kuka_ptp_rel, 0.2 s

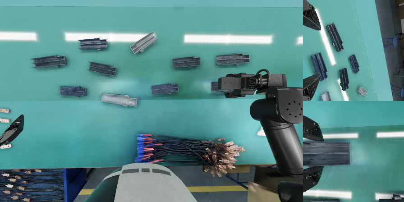R joints 4 -51 10 -106 40 19 83, 337 -406 17, 0 0 -100, 100 -1 0, 53. L joints 34 8 61 -141 0 44 -78, 261 448 224, 74 -30 -60, -38 -92 -2, 92. Camera 304 -24 725, -5 -2 -100, -1 -100 2

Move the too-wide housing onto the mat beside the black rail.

R: PTP_REL {A1 0.51, A2 -0.78, A3 -1.15, A4 -1.96, A5 -0.41, A6 0.86, A7 1.45}
R: GRIP(12.4)
